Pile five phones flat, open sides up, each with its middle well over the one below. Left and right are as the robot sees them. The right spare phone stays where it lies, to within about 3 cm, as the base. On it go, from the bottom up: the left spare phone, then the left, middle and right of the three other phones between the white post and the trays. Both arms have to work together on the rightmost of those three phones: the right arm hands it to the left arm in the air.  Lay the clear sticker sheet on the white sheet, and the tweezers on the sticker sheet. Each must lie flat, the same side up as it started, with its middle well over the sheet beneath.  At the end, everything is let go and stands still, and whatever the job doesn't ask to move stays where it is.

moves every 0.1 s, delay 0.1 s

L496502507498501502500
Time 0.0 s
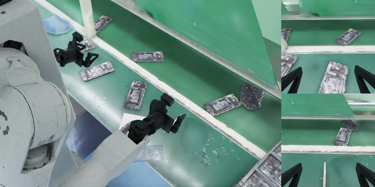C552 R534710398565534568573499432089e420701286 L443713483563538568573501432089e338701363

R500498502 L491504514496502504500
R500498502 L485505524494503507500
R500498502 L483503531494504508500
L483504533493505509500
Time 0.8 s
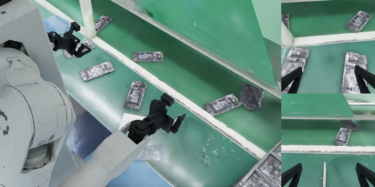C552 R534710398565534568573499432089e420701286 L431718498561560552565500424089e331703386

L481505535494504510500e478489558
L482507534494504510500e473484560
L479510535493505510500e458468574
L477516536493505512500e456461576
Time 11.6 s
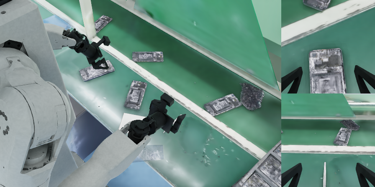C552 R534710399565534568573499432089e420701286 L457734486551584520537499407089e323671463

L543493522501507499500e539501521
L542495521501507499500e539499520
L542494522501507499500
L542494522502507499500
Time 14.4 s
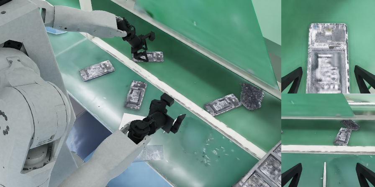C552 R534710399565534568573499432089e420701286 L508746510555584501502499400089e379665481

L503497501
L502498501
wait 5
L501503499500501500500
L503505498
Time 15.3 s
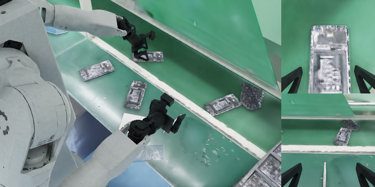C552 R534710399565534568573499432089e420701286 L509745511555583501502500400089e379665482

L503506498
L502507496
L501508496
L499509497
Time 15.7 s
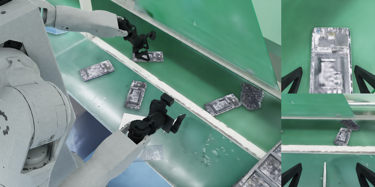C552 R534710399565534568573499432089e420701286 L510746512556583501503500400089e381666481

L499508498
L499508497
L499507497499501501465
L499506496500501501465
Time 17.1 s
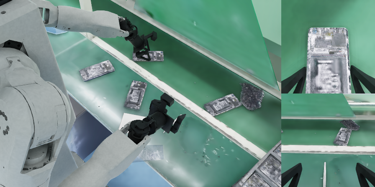C552 R534710399565534568573499432089e420701286 L511747511555583500501499400075e382665481

L502466501
L503467503
L503478502
L502488499
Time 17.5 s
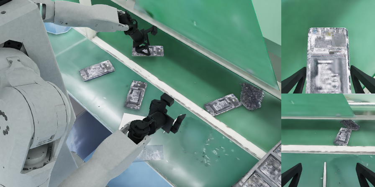C552 R534710399565534568573499432089e420701286 L511738512555584501501500400075e380662483

L502495498
L501495497
L501496497
L501496498
L501496499
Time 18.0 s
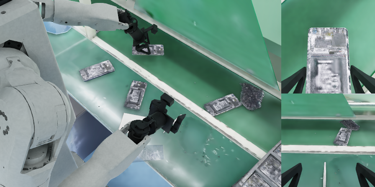C552 R534710399565534568573499432089e420701286 L511736512555584501501500400075e380662484

L501497499
L501498499
hold
hold
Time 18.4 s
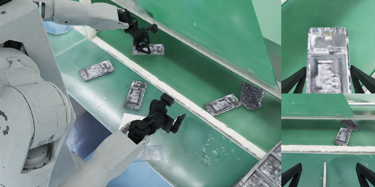C552 R534710399565534568573499432089e420701286 L511736512555583500501500400075e379662484

L494496497500498500490
L487493494500497500490
L476493489500496500490
L467496488501494500490
L461500485500493501490
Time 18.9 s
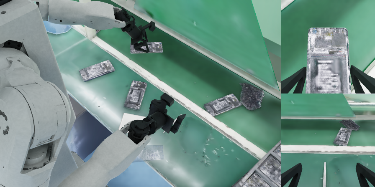C552 R534710399565534568573499432089e420701286 L507730510557582503506500400075e373662484

L460503483499494502490
L462503482499494501490e462497499
L463502483500494500490e463494499
L464499485500494500490
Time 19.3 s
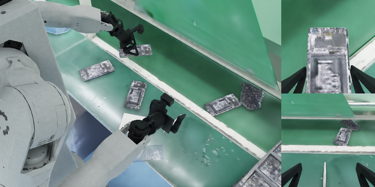C552 R534710399565534568573499432089e420701286 L493730503555583508515499401075e358663483

L464500487501494500490
L464503484500494500490
L463506481499494501490
L463505482499493501490
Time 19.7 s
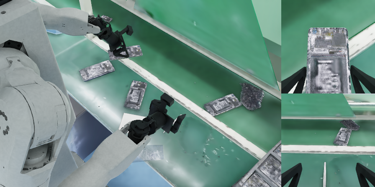C552 R534710399565534568573499432089e420701286 L480729498555583513524500403075e345661481

L464504484500493500490e469489496
L464503484500494500490e470487496
L464501486500494500490
L465502486501493500490
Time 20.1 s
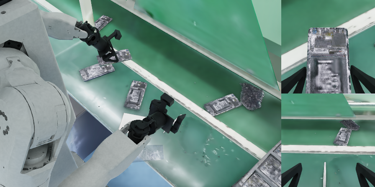C552 R534710399565534568573499432089e420701286 L467729491553583518533499406075e333658479

L464507483500493501490
L466509483499494501490
L471508486500495501490
L477507491501496501490
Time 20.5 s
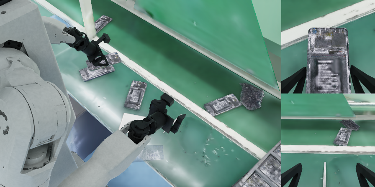C552 R534710399565534568573499432089e420701286 L454731485551583522542499409075e323654476

L484510493
L489512494500498500490
L491513496
L492512497
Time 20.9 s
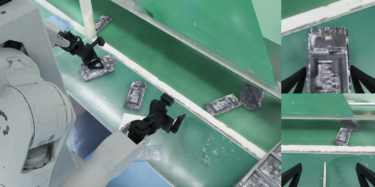C552 R534710399565534568573499432089e420701286 L449734483550583524545499411075e320653475

L493510498
L494509499500499500490
L495508500
L496509500
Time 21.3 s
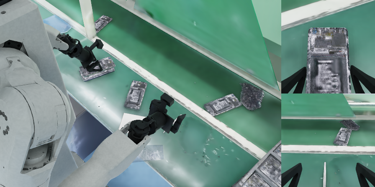C552 R534710399565534568573499432089e420701286 L448736482550583525546499411075e319653474

L497509500
L498507500
L499505500
L499503499
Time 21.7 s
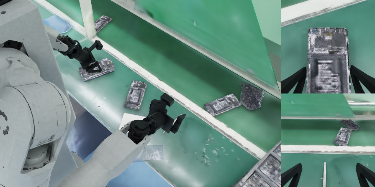C552 R534710399565534568573499432089e420701286 L447738482549583525546499411075e319654474

L499502499
L499502499
L499503500
L499502499
hold
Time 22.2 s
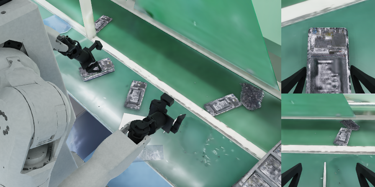C552 R534710399565534568573499432089e420701286 L446738482549583525546499411075e318654474

hold
hold
hold
L500500500500500500516
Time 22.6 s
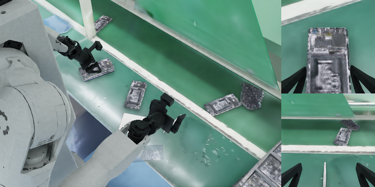C552 R534710399565534568573499432089e420701286 L446739482549583525546499411075e318654474

L501500500500500500516
L500500500500500500514
hold
hold
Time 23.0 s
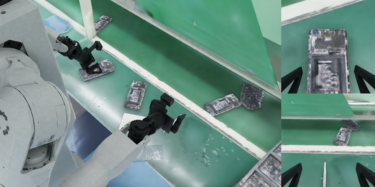C552 R534710399565534568573499432089e420701286 L446739482550583525546499411089e318654474

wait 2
L500492500
L500483500
L506477495499507502500
L510475493499514503500
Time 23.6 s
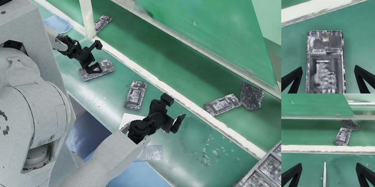C552 R534710399565534568573499432089e420701286 L447736481550584523545499410089e319653474

L515479493499518504500
L516485492500519504500
L517493491500519505500
L518497489500520505500
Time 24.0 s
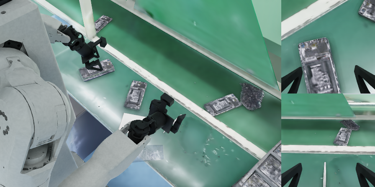C552 R534710399565534568573499432089e420701286 L452729477549587510521499402089e322650478

L519497490500520504500
L519496491501519504500
L518496493502519504500
L519497491502519504500e531491518
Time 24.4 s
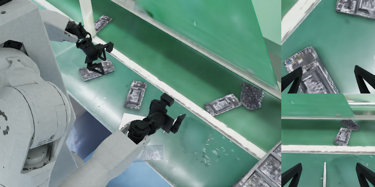C552 R534710399565534568573499432089e420701286 L457729471543590496492499400089e329651482

L520496492502519504500e533487519
L521495493502521505500e538486520
L524493493504524505500e542485520
L525493491504525505500e545485519
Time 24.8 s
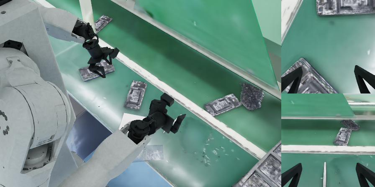C552 R534710399565534568573499432089e420701286 L462730467536592487469498405089e339648487

L526494490504526505500e547486517
L526494490505525505500e547488515
L527493491505524503500e545490511
L526493490504522502500
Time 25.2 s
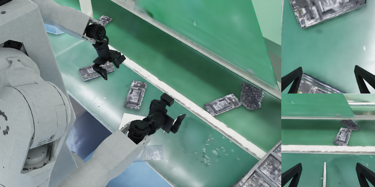C552 R534710399565534568573499432089e420701286 L468730462523596481441498419089e354644492

L521496490504520502500
L518498490505520503500
L521496489505520502500e531506498
L522495489505520502500e529511495
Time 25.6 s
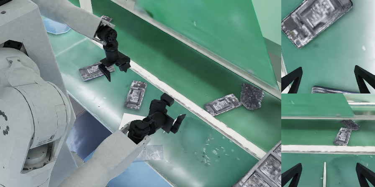C552 R534710399565534568573499432089e420701286 L474729458512597481420499440089e368641495

L519501487504519502500
L511506482503520504500
L517500486505521502500e527508494
L522494490506520500500e525512492
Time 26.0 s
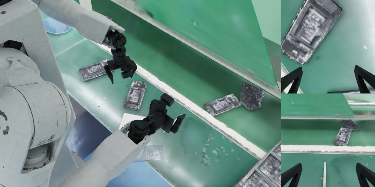C552 R534710399565534568573499432089e420701286 L479730453503599485406498465089e379643494

L521499488505519499500
L511507482503520502500
L514506485505521502500e523513490
L521502490506520499500e521518487
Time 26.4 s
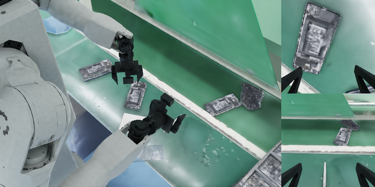C552 R534710399565534568573499432089e420701286 L486730449499600491400498493089e389645491

L521511487504518498500
L508522484503517501500
L505518489503512501500e508522487
L506512495501506500500e500526486
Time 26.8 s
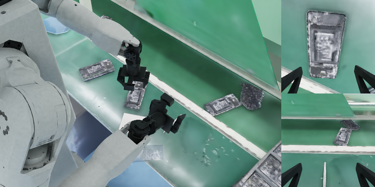C552 R534710399565534568573499432089e420701286 L493733445500600499402500517089e396650487

L502515496
L495519496500502502500
L497514497
L501508498e496518490
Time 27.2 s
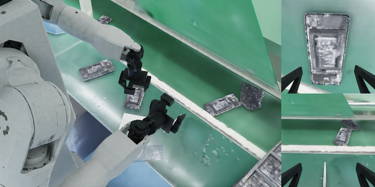C552 R534710399565534568573499432089e420701286 L493738444499600499402499521089e396657484

L502508498e495520489
L499512496499501500500
L494516494
L498508497
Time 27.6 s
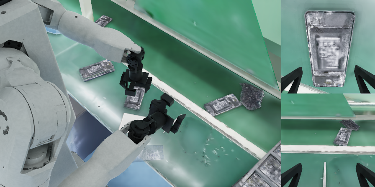C552 R534710399565534568573499432089e420701286 L495740444500600500403500522089e395661481

L501502499
Le499506497
Le498506497
L499502499
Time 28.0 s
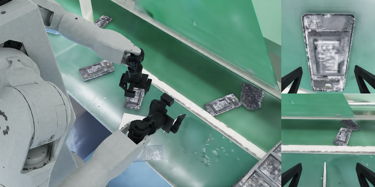C552 R534710399565534568573499432089e420701286 L495741444500600499403501523089e395662480

L497502498
hold
hold
hold
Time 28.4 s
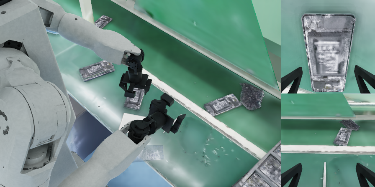C552 R534710399565534568573499432089e420701286 L494742444500600499403500523089e395663480

hold
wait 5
L500505500
L501509499501501500500
L500511499
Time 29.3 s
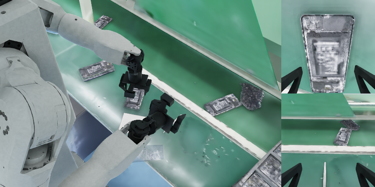C552 R534710399565534568573499432089e420701286 L494742444500600500403500523089e395664480

L501509498
L500507498e498509494
L500506499e498509494
L499506497
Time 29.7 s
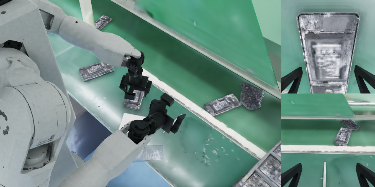C552 R534710399565534568573499432089e420701286 L495745444500600501403500524089e395665479

L500504498
L501503499
L500503499
L500502499500500500465
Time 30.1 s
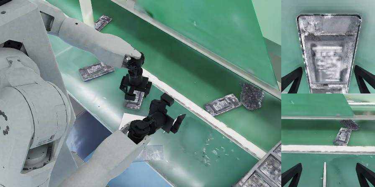C552 R534710399565534568573499432089e420701286 L495746444500600500403500523089e394667477

L500502499500500500465
L500502499499500500478
L500501499499500500480
L500501500500500500480
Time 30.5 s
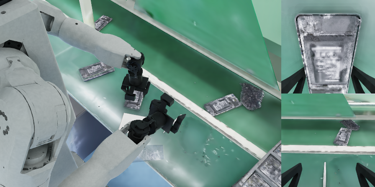C552 R534710399565534568573499432089e420701286 L495746444500600500403500524075e394667478

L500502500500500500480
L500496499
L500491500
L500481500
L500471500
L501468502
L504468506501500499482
